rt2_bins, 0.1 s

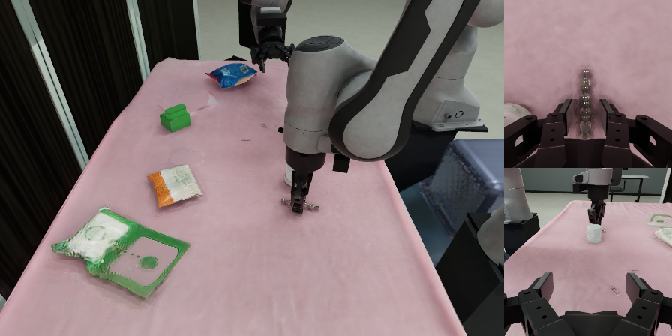R 464 -281 126, -19 94 -28, 98 20 0, 74. L 410 164 19, -1 0 -100, 21 98 0, 29. Camera 481 653 507, 5 -77 -64, -100 -6 0

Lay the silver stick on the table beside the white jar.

0 128 128 128 128 128 128 34 128 128 131 128 128 128 154
